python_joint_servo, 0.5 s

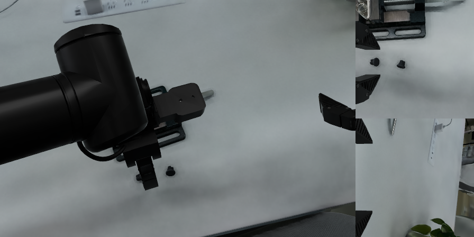R joints 4 -15 -21 -138 11 73 49, 485 -351 147, 79 21 -58, 26 -97 1, 108. L joints -99 16 -110 -91 66 67 -26, 443 21 56, 4 -3 -100, -100 -9 -3, 45. Camera 155 24 780, 46 -10 -88, -22 -98 0
right.servo_j([0.063, -0.257, -0.373, -2.410, 0.191, 1.280, 0.849])
right.gripper.move(0.108)
left.servo_j([-1.732, 0.283, -1.914, -1.580, 1.151, 1.175, -0.455])
left.gripper.move(0.045)

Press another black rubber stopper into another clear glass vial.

left.servo_j([-1.752, 0.231, -1.981, -1.524, 1.091, 1.121, -0.581])
